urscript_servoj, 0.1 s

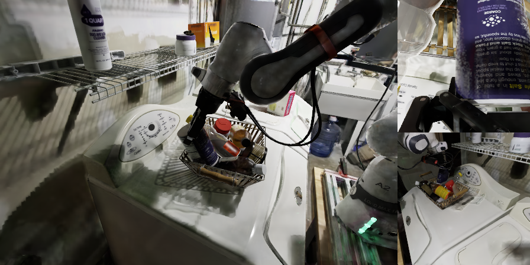R joints -56 -3 71 -133 9 155 -10, 579 169 143, 36 15 -92, -33 94 2, 84. Camera 345 629 467, 34 -79 -51, -90 -43 6
servoj([-0.9713, -0.0496, 1.2476, -2.3197, 0.1567, 2.7126, -0.1703])
rq_move(15)

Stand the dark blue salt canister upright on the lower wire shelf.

servoj([-0.9265, -0.1750, 1.1853, -2.2485, 0.3161, 2.5882, -0.2742])
rq_move(129)
